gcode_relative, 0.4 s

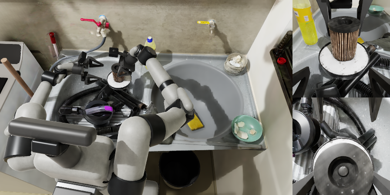R 555 33 160, -14 61 -78, 98 19 -2, 59. L 543 132 147, 19 -95 -26, -98 -20 0, 89. Base. Camera -97 -228 963, 54 11 -84, 17 -99 -2

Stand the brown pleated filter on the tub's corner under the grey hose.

T1 G91 G1 X0.0 Y2.3 Z2.2 A0.2 B-0.2 C0.3 S40.2
T2 G91 G1 X-0.5 Y-2.0 Z0.2 A-0.1 B0.1 C-0.2 S89.3
